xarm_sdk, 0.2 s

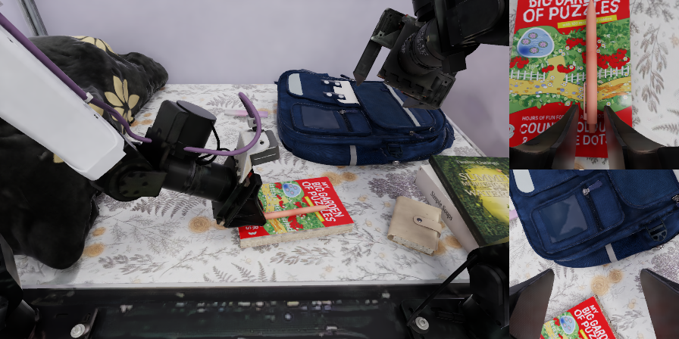R 324 -239 204, 82 -14 -55, -34 -90 -29, 87. L 186 -19 42, 15 -85 -50, -98 -18 1, 25. Camera -168 2 437, 76 -2 -65, -2 -100 1
right.set_servo_cartesian([324.4, -239.2, 203.7, -152.4, -51.7, -43.1])
right.set_gripper_position(850)
left.set_servo_cartesian([186.3, -18.8, 41.5, 179.2, -60.0, -78.8])
left.set_gripper_position(249)

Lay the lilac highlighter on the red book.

right.set_servo_cartesian([324.4, -239.4, 204.0, -152.3, -51.8, -43.2])
left.set_servo_cartesian([191.5, -17.8, 66.5, 179.0, -59.7, -78.5])
left.set_gripper_position(321)
